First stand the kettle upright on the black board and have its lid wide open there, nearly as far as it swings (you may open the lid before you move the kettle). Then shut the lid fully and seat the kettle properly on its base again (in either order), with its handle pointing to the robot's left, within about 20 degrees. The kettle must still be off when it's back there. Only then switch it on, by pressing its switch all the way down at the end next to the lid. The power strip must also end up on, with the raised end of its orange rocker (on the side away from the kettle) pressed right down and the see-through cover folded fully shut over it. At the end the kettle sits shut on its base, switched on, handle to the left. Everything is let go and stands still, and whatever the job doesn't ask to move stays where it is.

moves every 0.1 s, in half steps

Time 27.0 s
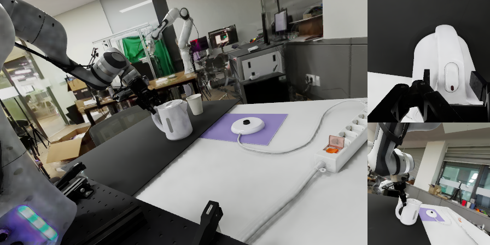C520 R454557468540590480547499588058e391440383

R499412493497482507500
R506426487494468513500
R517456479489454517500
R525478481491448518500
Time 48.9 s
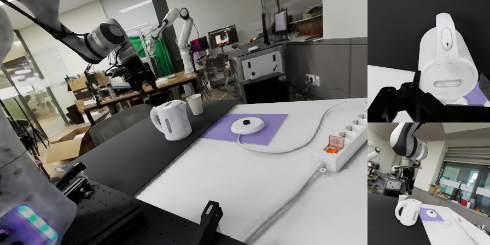C520 R454537465524596486550500586079e402420374

R500500504
R501500503
hold
hold
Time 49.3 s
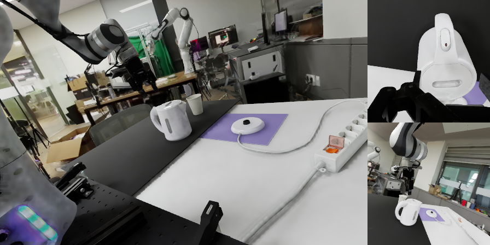C520 R454538466524596486550500587079e401421374

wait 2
R497512501497500496500
R496524503494500490500
R493550505488498483500
R489572508485500475500
R491580505485500477500
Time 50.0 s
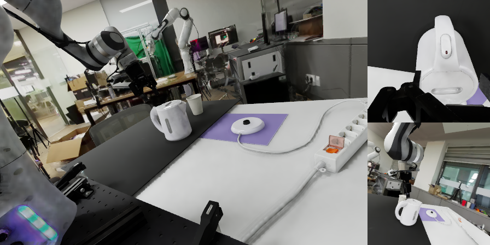C520 R453544467529594483549500587079e399426377

R496578505487500480500
R501564503492500485500
R506536501494502490500
R506524501496502494500
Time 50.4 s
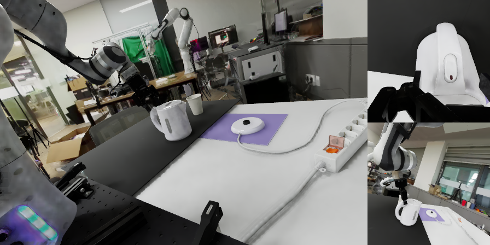C520 R452555467536591479549501587079e396434382

R504518502
R502518501
R502520501
R502518501
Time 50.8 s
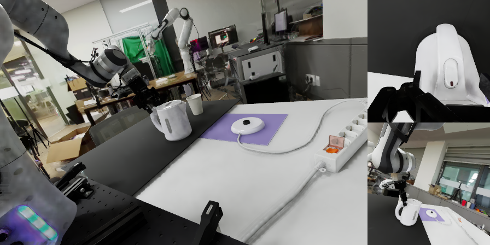C520 R453557467537591479549501587079e396437383

R499520502
R498520504
R498522504
R497520505
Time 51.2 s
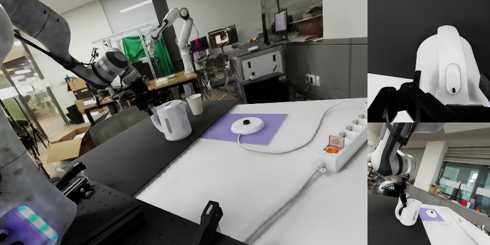C520 R453560466537590478549501587079e396438384

R497514505
R497510507
R497506507
R495504506
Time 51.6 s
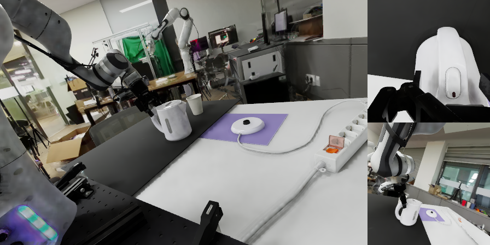C520 R453561467537590478549501587079e396439384

R496504505504502502460
R496504505504502502460
R496502503502500501460
R499500502500500500460
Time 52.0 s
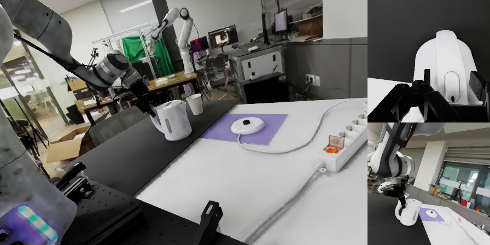C520 R453562467536591479550501587052e396439384

R500496500500500500460
R501496498500500500460
R501496498500500500462
R499496497500498500471
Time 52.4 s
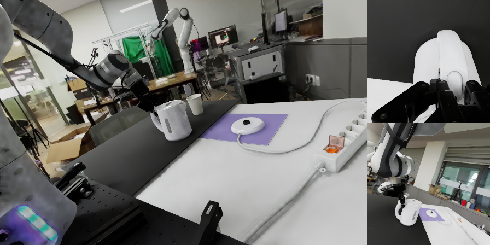C520 R453562468536591479550500587019e397439384

R499496497500500500480
R499496497500500500481
R499496497500500500481
R499496497
R499496497
R499496497
R499496497
R499496497
R499496497
R499496497
R499496497
R499496497
R501496498
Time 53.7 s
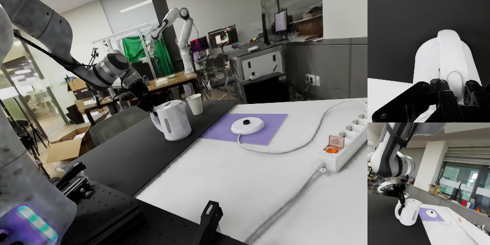C520 R453562467536591479550501587019e397439384

hold
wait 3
R503490499
R503482499
R503466499
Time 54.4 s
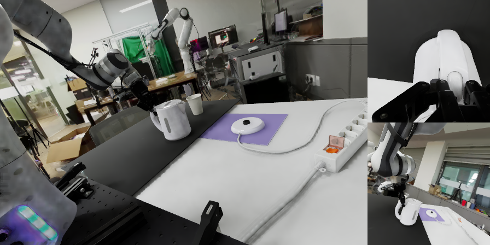C520 R453561467536591479550500587019e397438384

R503454499
R512432495
R521414488
R547426476496504498490
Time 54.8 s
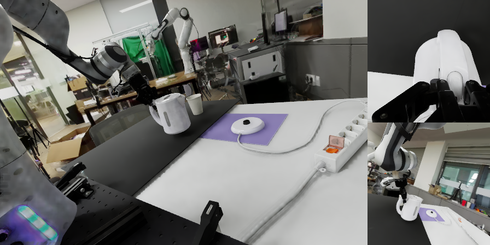C520 R455552469537591481550498587019e398434382

R569446469494506499490
R585468463493506501490
R569486469493502501490
R571494472493502501490
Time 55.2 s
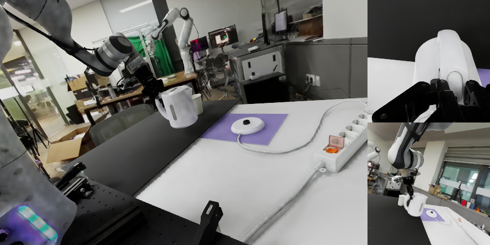C520 R466547464536591479554498584019e402430381

R575496479493500501490
R585494481496500500490
R573494487
R579496487497500501490
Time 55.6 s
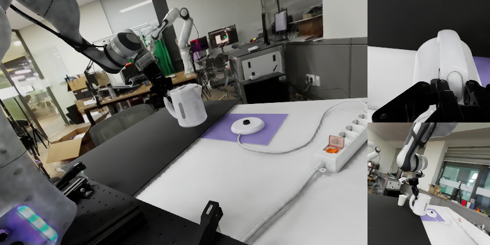C520 R476547460535591476556500583019e406430382

R583498489498500499490
R592498489
R577498493498498499490
R580500495498498499490
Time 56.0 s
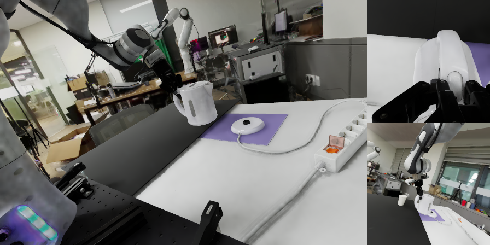C520 R488546457534591475559500581019e411430382

R587502495498500499490
R595502497
R583502503499498497490
R587504504497498496490
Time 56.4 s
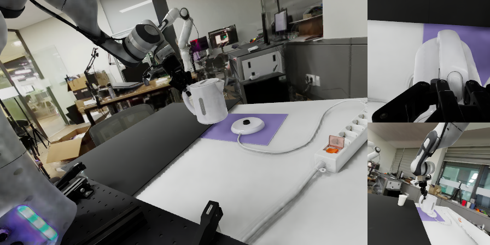C520 R499546453533591474561500579019e417430383

R590506506497498496490
R599508506497500496490
R587508509
R590510508
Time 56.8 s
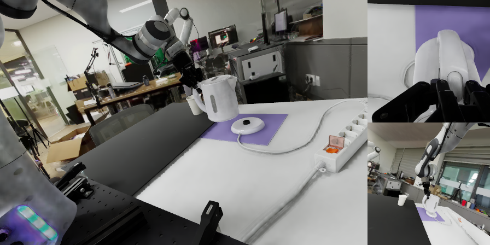C520 R511545450533591473563500577019e422432384

R590510508496498498490
R587512509
R571512510498498499490
R559520511
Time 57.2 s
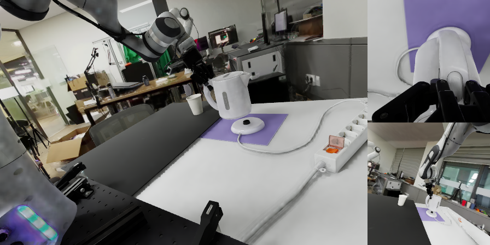C520 R522545447534590473565499576019e428434384

R548528515497498501490
R540532517
R535532519
R530530521
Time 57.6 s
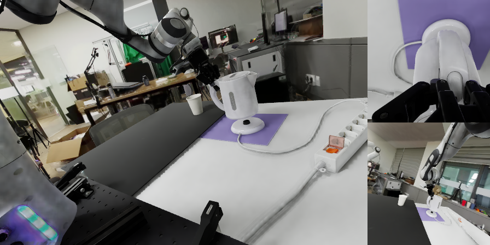C520 R528547446534590472566499576019e431437385

R523530522
R517532524
R513534524
R511536523
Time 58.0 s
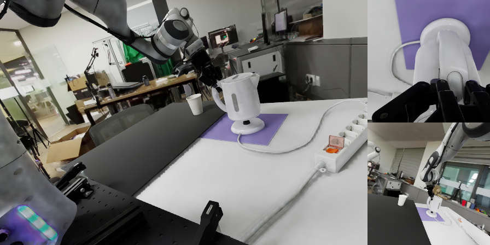C520 R529549446534590471566499575019e432439386

R511534523
R511528523
R511522523
R511518523
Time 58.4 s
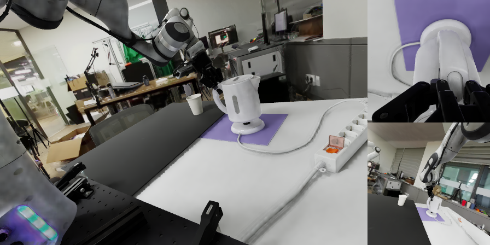C520 R529551446534590471566500576019e433441386

R509518522
R508514520
R507508517
R505502513
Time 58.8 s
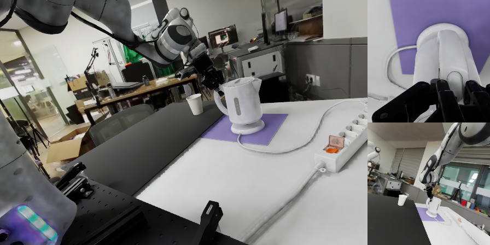C520 R531554448533590472564500577019e434444387

R501496507
R499492502
R497492496
R497494492
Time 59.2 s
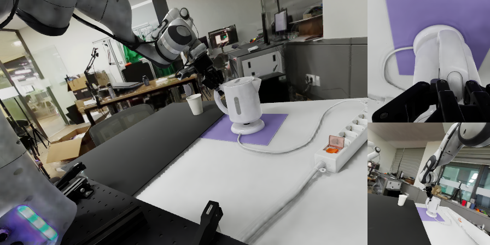C520 R531554450534590473563500577019e434445388

R497496492
R497496492
R498496495
R497498496
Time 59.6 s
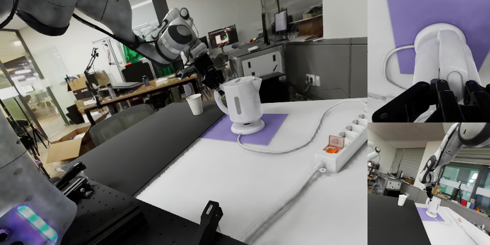C520 R531554449534590472564500577019e434445388

R496498498
R495498497
R496498498
R496502503
R496506509
R497514507
R498520508
R498528508
R501532507
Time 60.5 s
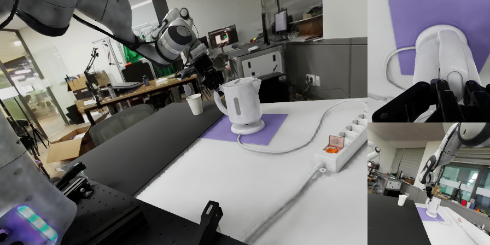C520 R530555449533590472564501577019e434445388

R503530508
R503528508
R502528510
R502528510
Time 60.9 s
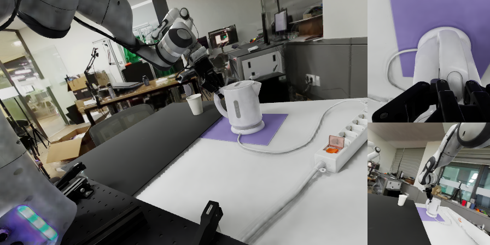C520 R530557448532590471564502577019e434446388

R502528510
R504524511
R505522512
R505520513
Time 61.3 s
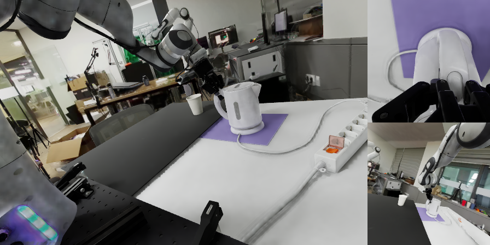C520 R529558448532590470564503577019e434447388

R506518514
R506518514
R506516514
R507514512
R506510510
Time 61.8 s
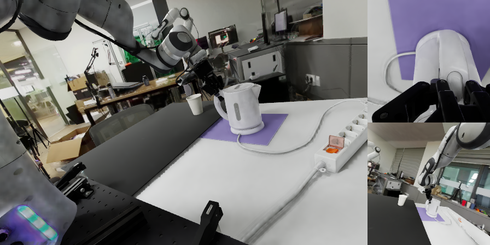C520 R529560449533590471563501577019e434448389

R506508505
R505508504
R503508504
R501506503
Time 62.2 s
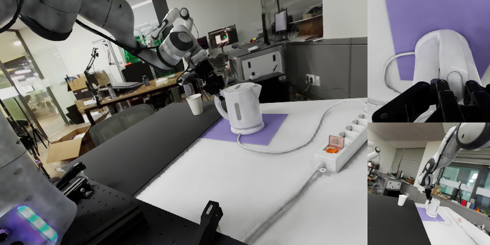C520 R530560449533590472564500577019e435448389

R499506502
R499506502
R499506502
R500506500
R500506500500502500529
R500506500500502500529
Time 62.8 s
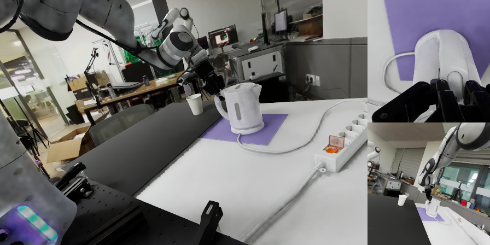C520 R530560450533590472564500577023e435448389

R500506500500502500529
R497504496497500501521
R496496494497500501512
R498492495
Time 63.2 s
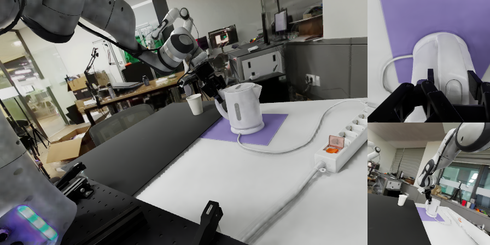C520 R530562450534590473564499577048e435449389

R498490495
R497490492
R497492492
R497492492
R497492492
R497492492
R496492494
R494480495
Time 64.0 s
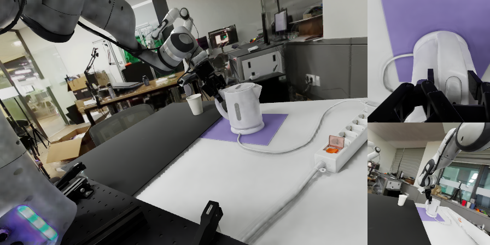C520 R531561450533590472564500576048e435449389

R493468497
R491444500
R487424500499502502500
R482412500
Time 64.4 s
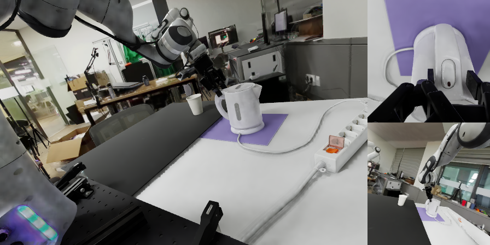C520 R531553451533590472565500576048e435445388

R479410501
R480426499501500503500
R482446496
R485474490501498503460
